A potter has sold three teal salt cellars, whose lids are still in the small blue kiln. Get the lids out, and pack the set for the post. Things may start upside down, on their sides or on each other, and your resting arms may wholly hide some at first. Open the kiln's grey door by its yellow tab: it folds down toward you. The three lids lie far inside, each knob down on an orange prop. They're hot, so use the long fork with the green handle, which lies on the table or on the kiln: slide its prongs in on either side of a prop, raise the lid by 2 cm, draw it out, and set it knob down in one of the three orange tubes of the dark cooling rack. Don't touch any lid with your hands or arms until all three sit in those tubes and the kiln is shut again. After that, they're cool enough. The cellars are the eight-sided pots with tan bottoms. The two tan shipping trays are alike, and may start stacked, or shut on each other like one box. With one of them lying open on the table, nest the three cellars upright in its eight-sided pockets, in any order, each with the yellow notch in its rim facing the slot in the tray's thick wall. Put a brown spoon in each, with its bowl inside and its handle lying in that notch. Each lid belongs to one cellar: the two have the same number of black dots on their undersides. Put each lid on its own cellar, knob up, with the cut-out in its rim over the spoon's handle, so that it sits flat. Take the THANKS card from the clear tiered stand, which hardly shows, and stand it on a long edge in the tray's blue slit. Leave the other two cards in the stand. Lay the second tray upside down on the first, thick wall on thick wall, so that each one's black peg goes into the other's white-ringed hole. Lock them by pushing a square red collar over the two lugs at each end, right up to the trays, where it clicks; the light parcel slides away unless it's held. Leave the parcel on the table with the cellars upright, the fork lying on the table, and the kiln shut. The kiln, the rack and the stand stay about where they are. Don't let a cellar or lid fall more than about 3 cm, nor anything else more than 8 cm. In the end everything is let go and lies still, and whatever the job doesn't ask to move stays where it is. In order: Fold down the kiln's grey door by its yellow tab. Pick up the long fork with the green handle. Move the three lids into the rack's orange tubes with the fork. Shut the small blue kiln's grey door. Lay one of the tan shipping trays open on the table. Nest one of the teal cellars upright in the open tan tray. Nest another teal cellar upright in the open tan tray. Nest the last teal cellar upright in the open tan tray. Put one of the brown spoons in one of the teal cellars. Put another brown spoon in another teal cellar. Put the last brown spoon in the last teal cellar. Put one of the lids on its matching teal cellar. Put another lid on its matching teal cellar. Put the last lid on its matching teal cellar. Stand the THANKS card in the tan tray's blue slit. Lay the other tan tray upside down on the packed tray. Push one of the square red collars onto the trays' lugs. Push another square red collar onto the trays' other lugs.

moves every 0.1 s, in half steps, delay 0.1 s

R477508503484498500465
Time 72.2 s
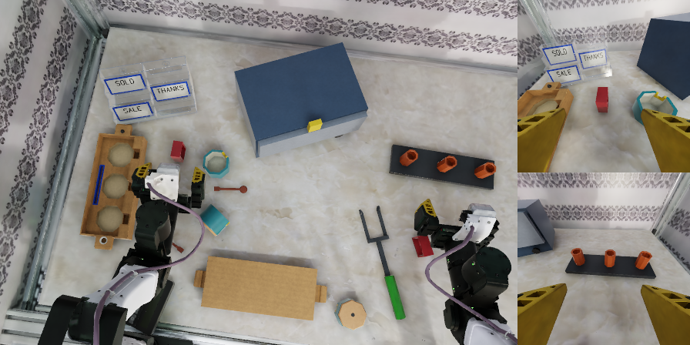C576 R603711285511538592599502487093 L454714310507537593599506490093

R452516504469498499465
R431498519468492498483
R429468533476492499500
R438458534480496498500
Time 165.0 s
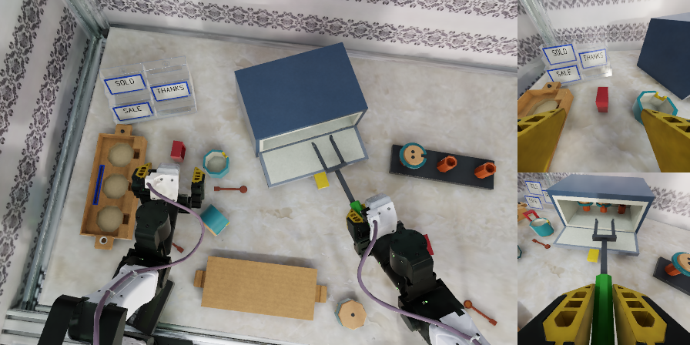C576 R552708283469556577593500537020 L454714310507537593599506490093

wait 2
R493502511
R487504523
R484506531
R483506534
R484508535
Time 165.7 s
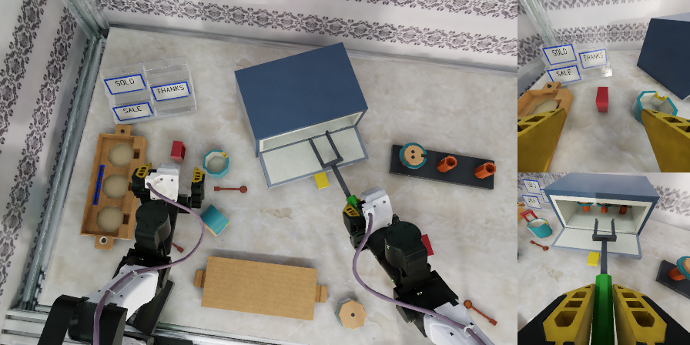C576 R549709288469557576593500538020 L454714310507537593599506490093

R484508535
R488514530
R489520524500500503490
R492524522
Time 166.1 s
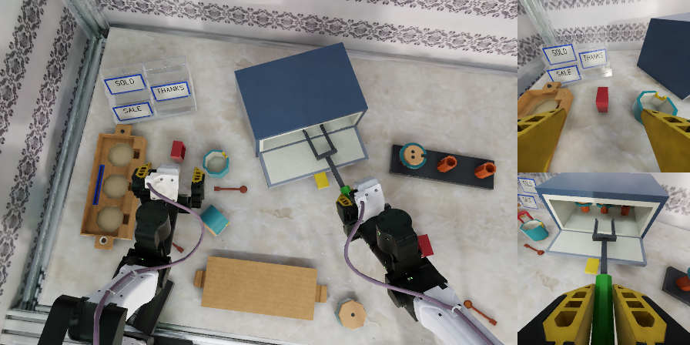C576 R547712293469557576593501538020 L454714310507537593599506490093

R492526522498500501490
R491526520498500501490
R491526520497500500490
R492524522
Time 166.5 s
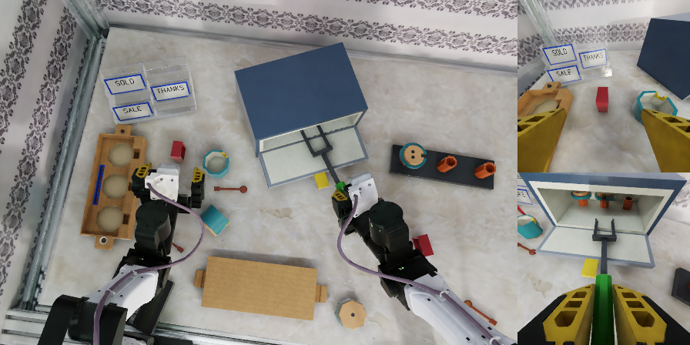C576 R546716296469558575593501537020 L454714310507537593599506490093

R492526522
R492528522494500499490
R492528522493500498490
R492526522490500497490
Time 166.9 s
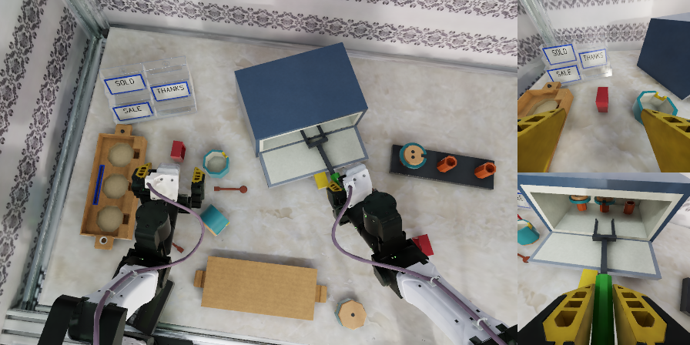C576 R543717302469556576593501537020 L454714310507537593599506490093

R493526521490500497490
R492526519490500497490
R494526518489500496490
R494524518489500496490
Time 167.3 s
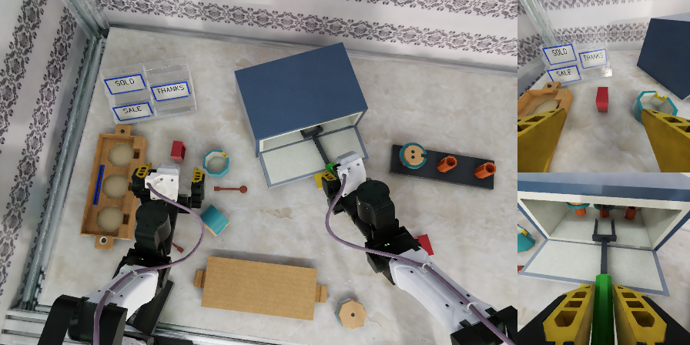C576 R541717308468556577593501537020 L454714310507537593599506490093

R494524518490500497490
R494524518490500497490
R495526519489500496490
R493526521489500496490
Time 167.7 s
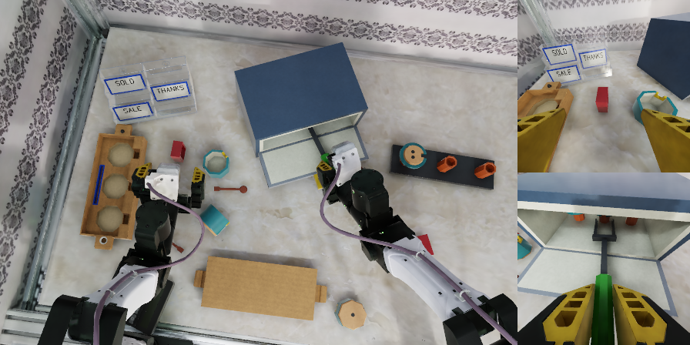C576 R539717313468555577593501538020 L454714310507537593599506490093

R493524521490500497490
R495526517490500497490
R497526512490500497490
R499526506489500496490
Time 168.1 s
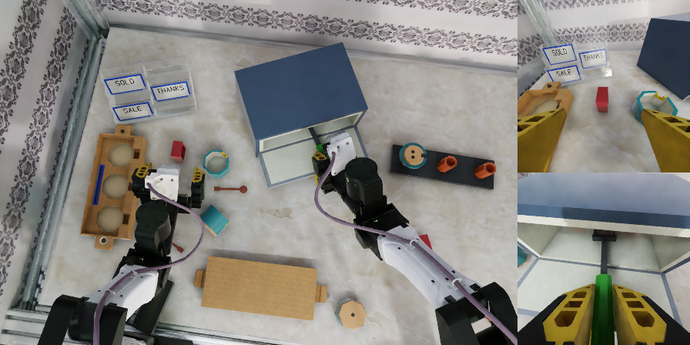C576 R537716319468555577593501538020 L454714310507537593599506490093

R500524503489500496490
R501524502489500496490
R501524502490500497490
R501526502490500497490
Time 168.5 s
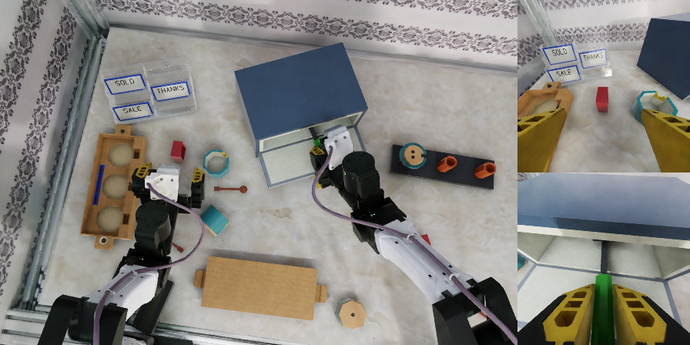C576 R536716321468554578593501538020 L454714310507537593599506490093

R501526502492500496490
R501524504492500496490
R503522500492500496490
R503524495490500497490
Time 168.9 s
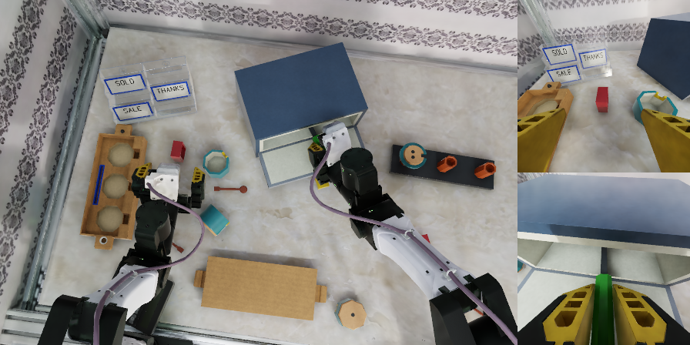C576 R535716323468554578593501538020 L454714310507537593599506490093

R505522493492500496490
R505524493492500496490
R505522493492500496490
R505524493492500496490
R505522493492500496490
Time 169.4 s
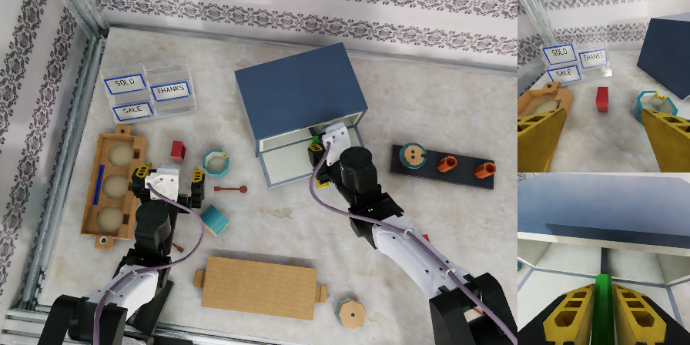C576 R535717323468555577593501538020 L454714310507537593599506490093

R505516493493500498490
R503510495
R503512495
R503510495
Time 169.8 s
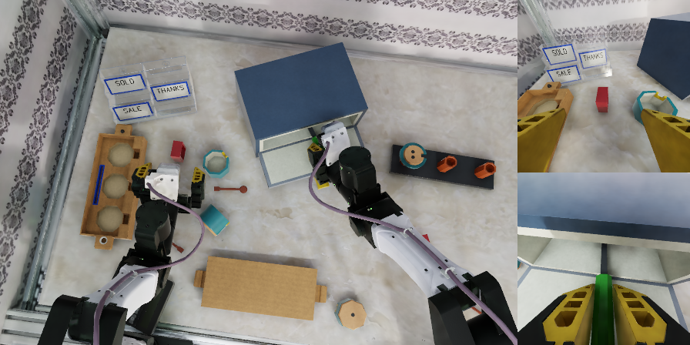C576 R535717322468556576593501538020 L454714310507537593599506490093

R503512495
R503510495
R503510495
R503510495
R503510495
R503510495
R503510495
R501510494
R503504495
R505498496500500500490
R505492496
R503488495
R503482495503500500490
R503476495
R503470495504500502490
R503466495507500502490
R503460495507500502490
R503456495508500504490
R503452495508500504490
R503450495510500503490
R503446498510500503490
R503444498511500504490
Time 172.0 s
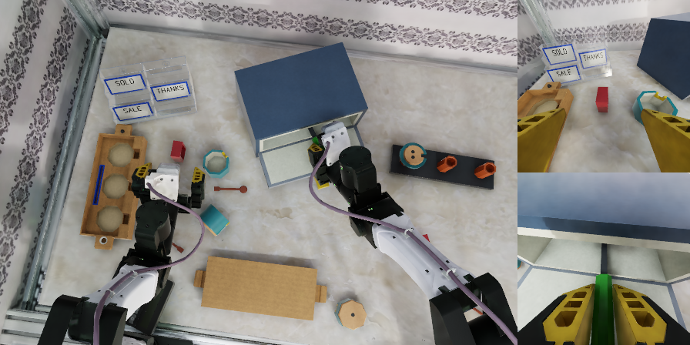C576 R535717322469557576593501538020 L454714310507537593599506490093

R502442499511500504490
R500440500512500506490
R501438502514500504490
R500436503515500506490
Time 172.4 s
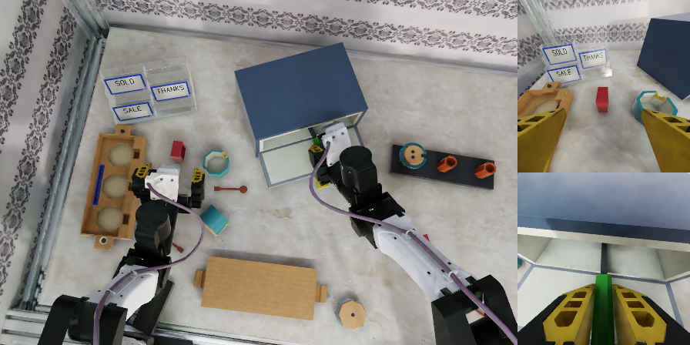C576 R536716321469558575593501537020 L454714310507537593599506490093

R501432502515500506490
R501430502515500506490
R503430498518500506490
R503430495518500506490
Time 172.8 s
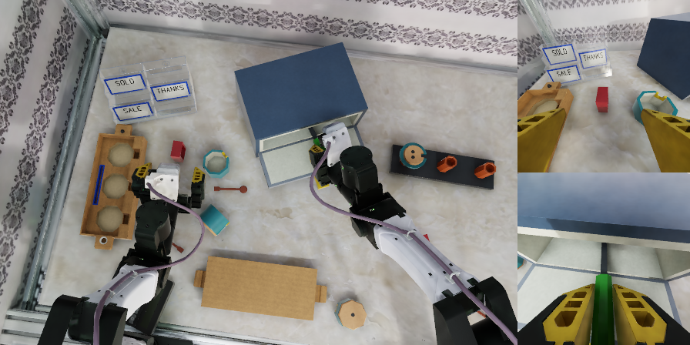C576 R536716321469559575593501537020 L454714310507537593599506490093

R504430492519500508490
R504432492519500508490
R504432492519500508490
R504434492519500508490
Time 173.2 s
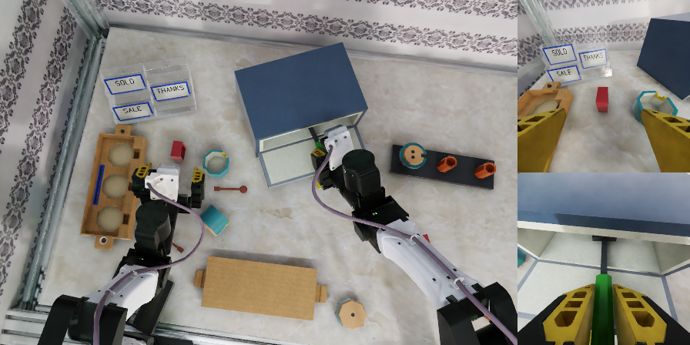C576 R537716318469559575593501537020 L454714310507537593599506490093

R504434492521500507490
R504434492522500508490
R505434491522500508490
R507434489522500508490
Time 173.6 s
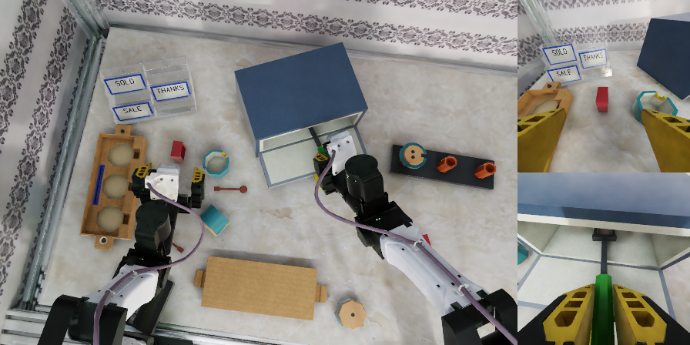C576 R538715315469559574593501537020 L454714310507537593599506490093

R508434484522500508490
R510436477522500508490
R512436473522500508490
R513436472522500508490
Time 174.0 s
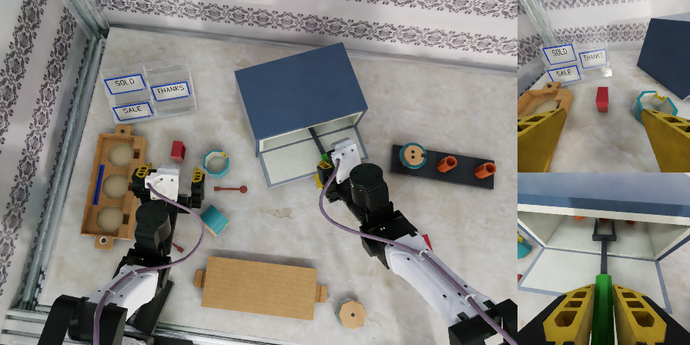C576 R540715310469560574593501537020 L454714310507537593599506490093

R515436468522500508490
R516438462522500508490
R519438457522500508490
R520438454522500508490
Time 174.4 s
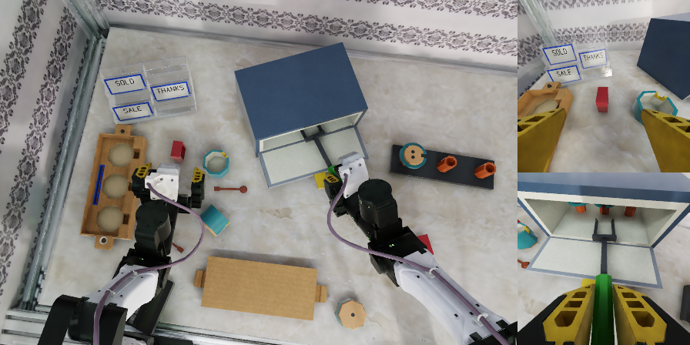C576 R544715302470560574593501537020 L454714310507537593599506490093

R521440453522500508490
R519440457522500508490
R510440474522500508490
R508440481522500508490
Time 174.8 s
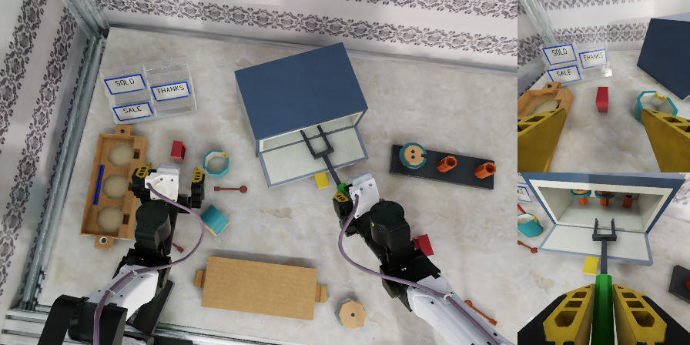C576 R547715292470561573593501537020 L454714310507537593599506490093

R506440485522500508490
R508442484522500508490
R506442488522500508490
R503444495522500508490
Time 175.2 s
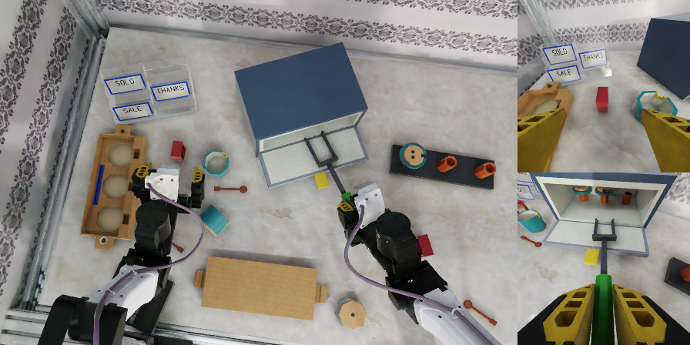C576 R549714288470561573593501537020 L454714310507537593599506490093

R502444496522500508490
R502444496523500510490
R503444495523500510490
R503442495523500510490
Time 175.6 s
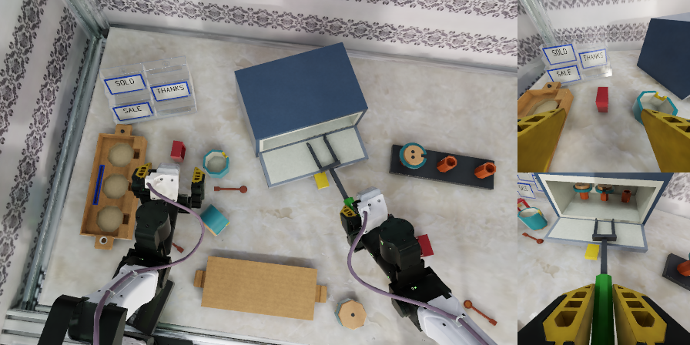C576 R550715285470561573593501537020 L454714310507537593599506490093

R501440502523500510490
R498440507523500510490
R496442511522500508490
R496446511522500508490
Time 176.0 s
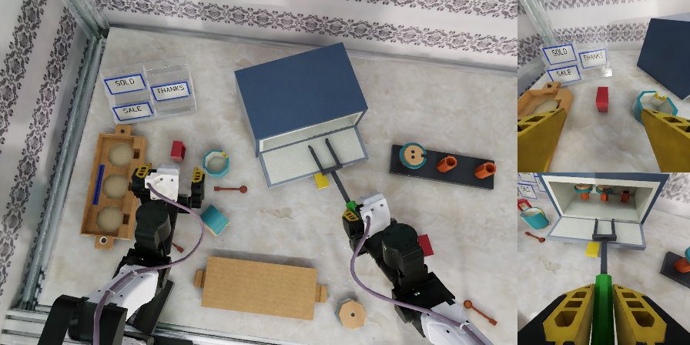C576 R551714284470561574593501537020 L454714310507537593599506490093

R496446511522500508490
R496446511522500508490
R496448514522500508490
R496458514519500508490
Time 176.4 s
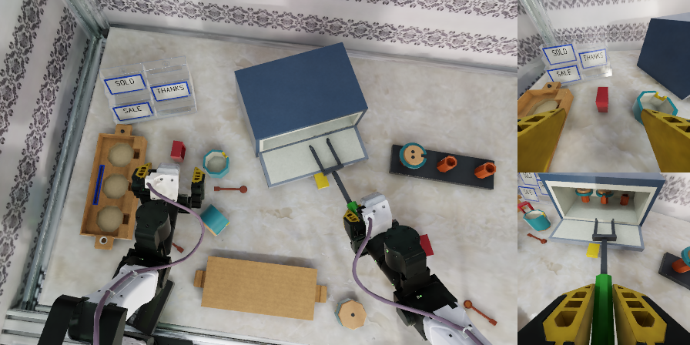C576 R551711284469558575593501537020 L454714310507537593599506490093

R496472514515500506490
R497482510508500504490
R498488507507500502490
R498492504
